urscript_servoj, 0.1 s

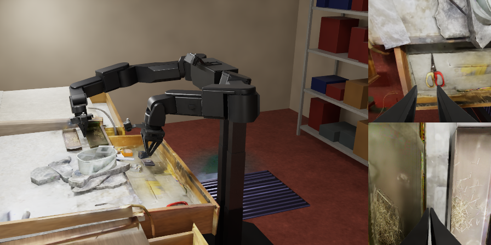R joints -81 27 90 -44 -72 73 62, 666 -199 28, -6 21 -98, 100 1 -6, 2. L joints 107 -67 -108 117 100 44 -71, 508 331 140, 20 -1 -98, -8 -100 0, 27. Torso joints 42. Base. Camera 873 1632 739, -34 -88 -34, -93 36 0
servoj([-1.4153, 0.4705, 1.5628, -0.7649, -1.2646, 1.2697, 1.0773]) # right
rq_move(250) # right
servoj([1.8614, -1.1660, -1.8884, 2.0443, 1.7369, 0.7688, -1.2438]) # left
rq_move(186) # left
set_torso([0.042])
set_base([0.000, 0.000, 0.0000])

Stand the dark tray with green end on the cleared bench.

servoj([-1.4045, 0.4641, 1.5643, -0.7588, -1.2657, 1.2691, 1.0787]) # right
rq_move(255) # right
rq_move(182) # left
